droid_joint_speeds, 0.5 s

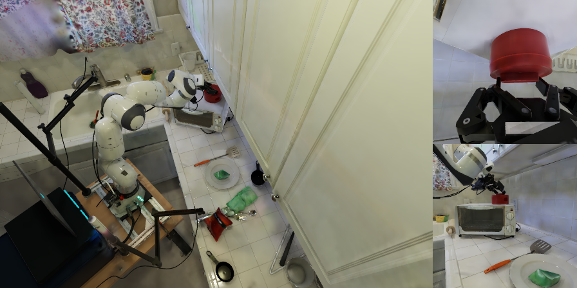R joints 6 13 -2 -109 -62 165 73, 764 68 275, 77 -18 -62, 23 97 1, 76. Camera -72 -787 1290, 42 42 -81, 70 -71 0

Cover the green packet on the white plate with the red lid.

[-0.08, -0.20, -0.02, -0.12, 0.17, -0.09, -0.15, 0.59]
